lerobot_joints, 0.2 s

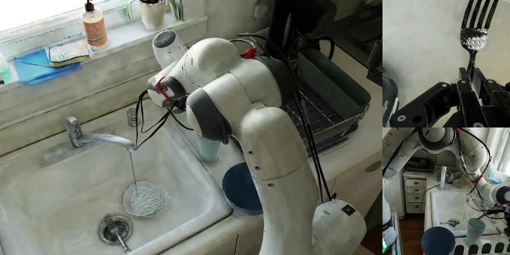R joints -11 38 -17 -97 -13 142 74, 626 -361 64, 1 -34 -94, 100 6 -1, 13. Camera -56 425 1071, 44 -51 -74, -76 -65 0
{"j1.pos": -11.5, "j2.pos": 37.6, "j3.pos": -16.8, "j4.pos": -96.7, "j5.pos": -13.2, "j6.pos": 142.3, "j7.pos": 73.6, "grip.pos": 15}

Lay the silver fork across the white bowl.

{"j1.pos": -10.5, "j2.pos": 36.1, "j3.pos": -17.0, "j4.pos": -98.9, "j5.pos": -13.9, "j6.pos": 142.9, "j7.pos": 74.7, "grip.pos": 0}
